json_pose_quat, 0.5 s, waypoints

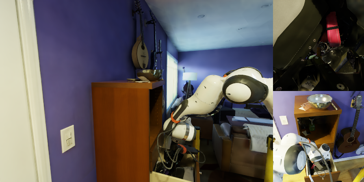R 562 -21 46, 16 24 -96, 46 84 29, 50. Camera 142 705 643, 70 -70 -12, -71 -70 -2
{"arm": {"position": [0.562, -0.021, 0.046], "rotation": [0.046, 0.247, 0.958, 0.138], "gripper": 0.050}}

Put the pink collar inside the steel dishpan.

{"arm": {"position": [0.565, -0.007, 0.043], "rotation": [0.040, 0.255, 0.954, 0.150]}}
